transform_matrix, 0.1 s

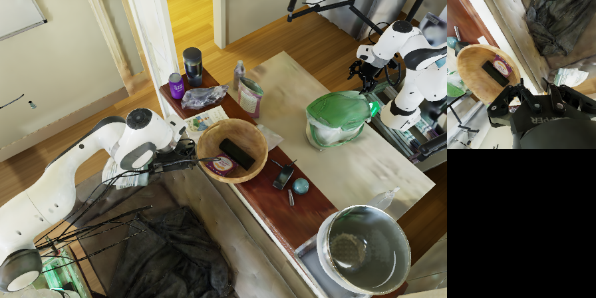R 692 76 512, 29 0 -96, -83 50 -25, 50. Camera 493 -443 1498, 30 41 -86, 81 -59 0
matrix: -0.483 -0.826 0.289 0.692 -0.864 0.504 -0.004 0.076 -0.143 -0.251 -0.957 0.512; gripper: 0.050

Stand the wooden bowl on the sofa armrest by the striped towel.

matrix: -0.420 -0.859 0.291 0.720 -0.898 0.441 0.005 0.079 -0.133 -0.259 -0.957 0.517
